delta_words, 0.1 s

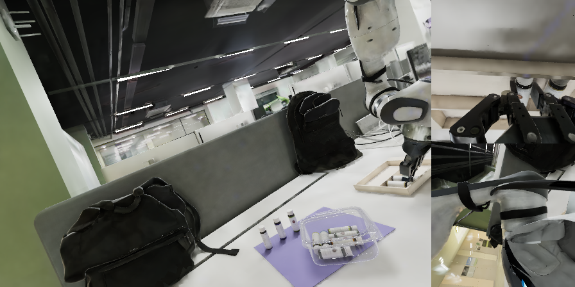R 580 410 757, -18 91 38, -90 0 -43, 24. Camera 431, -2 5 100, 93 37 0

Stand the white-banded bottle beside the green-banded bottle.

R left 1 up 9 near 4 close 23
